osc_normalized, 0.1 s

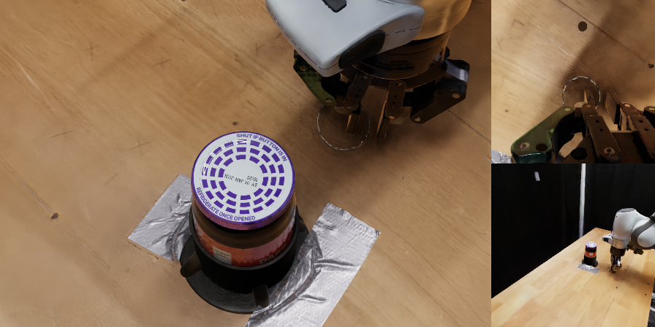R 515 96 16, -1 1 -100, -58 81 1, 21. Camera 807 270 572, -30 -34 -89, -74 67 0

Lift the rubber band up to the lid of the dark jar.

[0.000, 0.000, -0.007, 0.000, 0.000, 0.000, 0.50]
